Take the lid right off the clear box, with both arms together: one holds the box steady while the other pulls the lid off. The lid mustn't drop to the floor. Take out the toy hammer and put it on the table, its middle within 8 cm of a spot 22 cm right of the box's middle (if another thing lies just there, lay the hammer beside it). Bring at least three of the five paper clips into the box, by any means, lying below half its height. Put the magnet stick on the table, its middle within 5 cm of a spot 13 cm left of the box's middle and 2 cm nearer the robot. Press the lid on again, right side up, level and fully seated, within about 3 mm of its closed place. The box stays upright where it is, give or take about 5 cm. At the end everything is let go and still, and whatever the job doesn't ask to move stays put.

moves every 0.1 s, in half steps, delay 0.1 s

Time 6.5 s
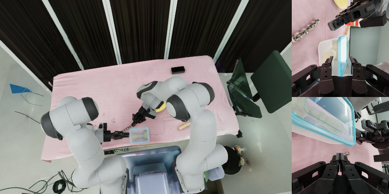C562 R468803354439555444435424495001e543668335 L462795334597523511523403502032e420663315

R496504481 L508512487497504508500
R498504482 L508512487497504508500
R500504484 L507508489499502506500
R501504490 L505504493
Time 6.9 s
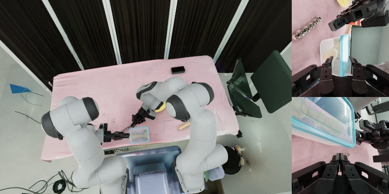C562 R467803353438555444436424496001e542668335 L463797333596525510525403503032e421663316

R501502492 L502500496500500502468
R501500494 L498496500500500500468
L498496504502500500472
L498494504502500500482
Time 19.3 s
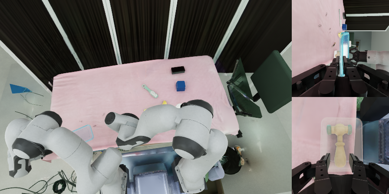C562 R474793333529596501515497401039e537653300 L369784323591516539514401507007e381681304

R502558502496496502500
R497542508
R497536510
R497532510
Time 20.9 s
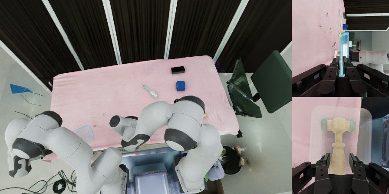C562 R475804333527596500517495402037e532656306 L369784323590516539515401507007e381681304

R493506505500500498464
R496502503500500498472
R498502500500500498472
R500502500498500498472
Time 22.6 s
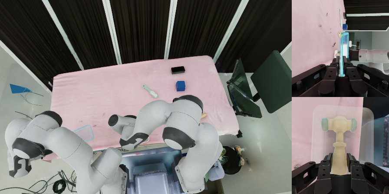C562 R473803334529596499517494402028e532656306 L369784323590516539515401507007e381681304

R507390505
R513386508
R515410506
R516440500
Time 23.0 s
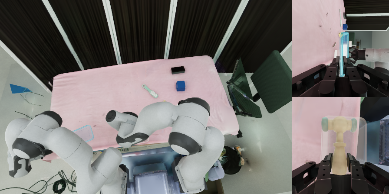C562 R473791336529596500517494402028e536653301 L369784323590516539515401507007e381681304

R515464494
R515480492
R515484490
R515484490
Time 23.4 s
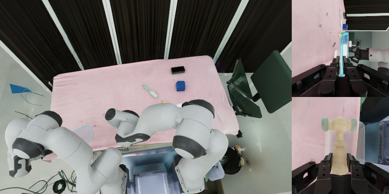C562 R473789337529596500517495402028e539652299 L369784323590516539515401507007e381681304

R515484492
R513484495
R508488497
R504492498
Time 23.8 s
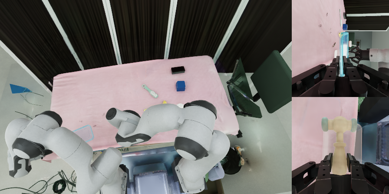C562 R474787336529596499517494402028e540651297 L369784323590516539515401507007e381681304

hold
hold
R498504500
R498506502
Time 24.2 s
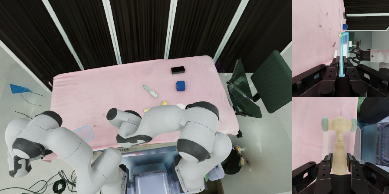C562 R475786335528596500517495402028e542651296 L369784323590516539515401507007e381681304

R496504502
R496504502
R496504502
R496504502
R496504502
R496504502
R516504520500516500490
R535504541500532500490
R554504557500548500490
R567502565502554500490
R573502561502558498490
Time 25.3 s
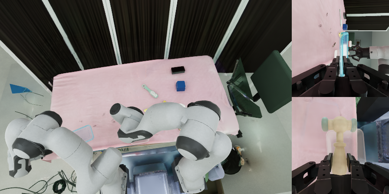C562 R481787343527596494500494400028e543651298 L369784323590516539515401507007e381681304

R572502555502558498490
R577500546502558498490
R580500538502558498490
R589502527504554498490
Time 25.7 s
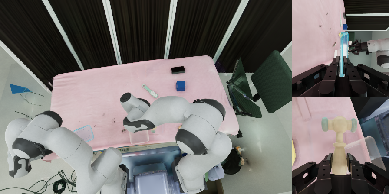C562 R492788352525596485472493404028e545651301 L369784323590516539515401507007e381681304

R594502519504552498490
R581500510506542499490
R582502506506542501490
R582506502508542501490
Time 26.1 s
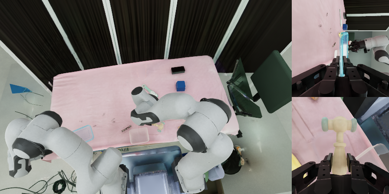C562 R505790355523595479451492413028e548650301 L369784323590516539515401507007e381681304

R576506501508538501490
R574522501508534501490
R566536500508530501490
R559544499508526501490
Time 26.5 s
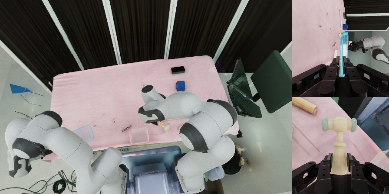C562 R516793356520595476437493423028e551650301 L369784323590516539515401507007e381681304

R547542498508520501490
R530544500506514501490
R518544502506510501490
R510542503504508500490
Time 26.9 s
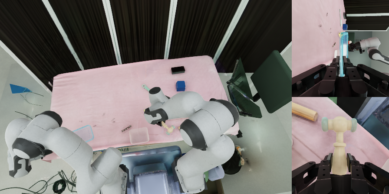C562 R522799355517595475431493428028e551650303 L369784323590516539515401507007e381681304

R506538503504506498490
R505534505504506498490
R503528504506504499490
R503526506506504499490
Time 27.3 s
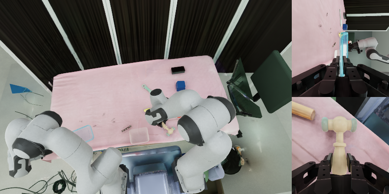C562 R522803355516595475430493429028e550651307 L369784323590516539515401507007e381681304

R505524507506502499490
R505520507
R505518507
R505516507
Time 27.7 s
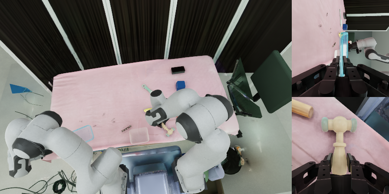C562 R522806355516595475430493429028e549652309 L369784323590516539515401507007e381681304

R505512507504502498516
R505510507504502498516
R505510507504502498516
R505510507506502499509
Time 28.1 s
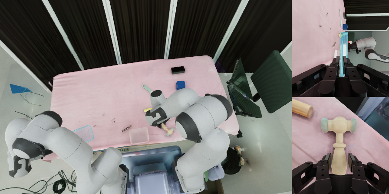C562 R522806355516595474430493429044e549652310 L369784323590516539515401507007e381681304

R505508509506502499500
R505506507
R504504502
hold
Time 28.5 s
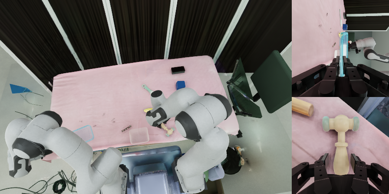C562 R523807356516596476429494430044e548653311 L369784323590516539515401507007e381681304

hold
hold
hold
hold
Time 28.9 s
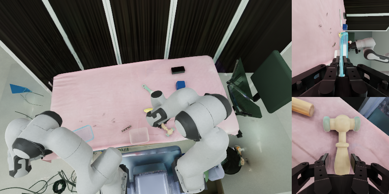C562 R523808356516596477429495430044e548653311 L369784323590516539515401507007e381681304

hold
hold
hold
hold
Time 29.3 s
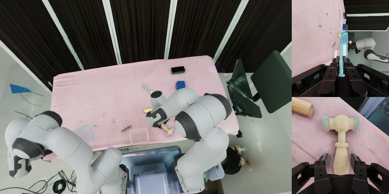C562 R523807356516596477429495430044e549652309 L369784323590516539515401507007e381681304

R495452505
R489408511
R466396516500486502500
R444398517500474504500
R420428512497460508500
R408458507495452509500
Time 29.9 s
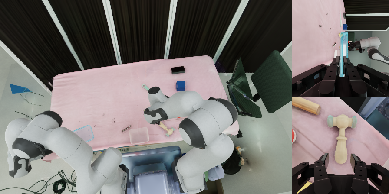C562 R517795360517597481436496423044e551650303 L369784323590516539515401507007e381681304

R403482506493448509500
R402494510491446509500
R430502510491462505500
R428506513491460505500
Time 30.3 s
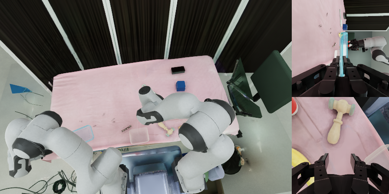C562 R503792361516598486457495410044e548650302 L369784323590516539515401507007e381681304

R423508517491456505500
R440506515492464503500
R428506515494462503500
R419506516494456503500
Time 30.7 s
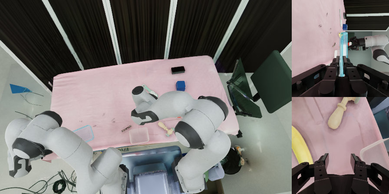C562 R495792363516598488471493404044e545652305 L369784323590516539515401507007e381681304

R436506514494464503500
R428506515494462503500
R421506519493456505500
R438506515494464503500
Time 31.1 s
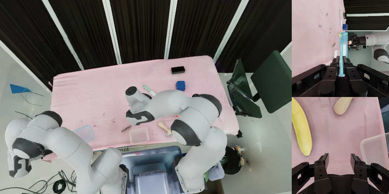C562 R484792365515598492492493401044e541654309 L369784323590516539515401507007e381681304

R426506515494462503500
R419508518493456505500
R434508514494464503500
R425508517494462503500
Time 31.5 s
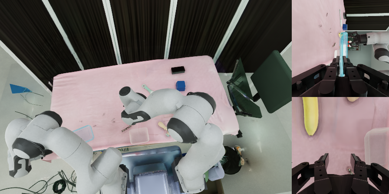C562 R474792367513599494511493401044e538656312 L369784323590516539515401507007e381681304

R419508518494456503500
R436508514494464503500
R426508515494462503500
R419508516494456503500
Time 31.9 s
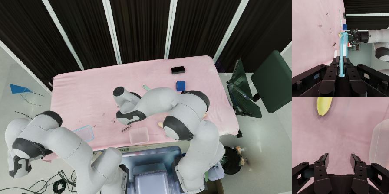C562 R465793368512599497528494404044e534659315 L369784323590516539515401507007e381681304

R436506514494464503500
R426506515494462503500
R419508518494456503500
R436506516494466501500
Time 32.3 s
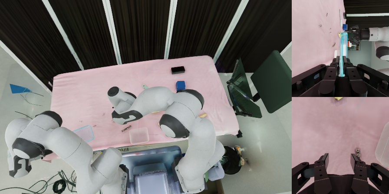C562 R454793370509600499546495411044e530662318 L369784323590516539515401507007e381681304

R428508515494462503500
R421508517494456503500
R438508515494464501500
R428508515494462501500
